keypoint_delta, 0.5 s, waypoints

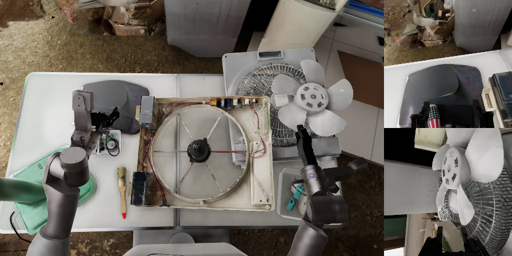R 368 792 238, 2 40 92, 17 90 -39, 28. L -255 810 313, 6 58 81, 99 4 -10, 70. Camera 979, 4 95 30, 100 -4 0

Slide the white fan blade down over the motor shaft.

R499546511503505498498497500
